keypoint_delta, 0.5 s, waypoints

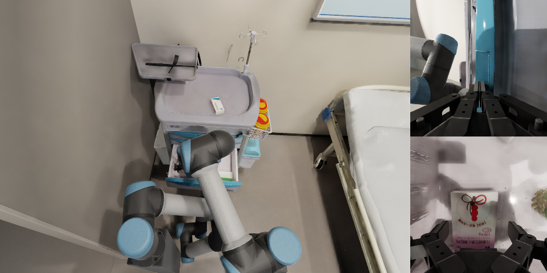R -97 1342 633, 0 100 1, 100 0 7, 85. L 22 1312 493, 4 -58 82, 3 82 58, 1. Camera 1008, 2 82 57, 100 -3 0

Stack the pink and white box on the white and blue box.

R496531501495499499504499499 L500500500500497497500504503
